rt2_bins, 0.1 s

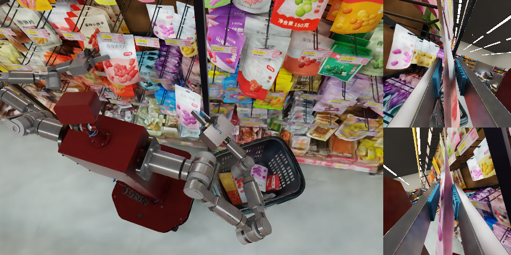R 240 -254 1040, 42 87 27, 87 -30 -38, 18. L 363 189 1117, 32 -91 24, -91 -22 36, 19. Base. Head 19 26. Camera -217 -477 2044, 35 20 -92, 31 -95 -9

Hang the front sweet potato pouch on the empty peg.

0 128 128 128 128 128 128 244 129 128 132 128 128 128 232 128 128 128 128 128
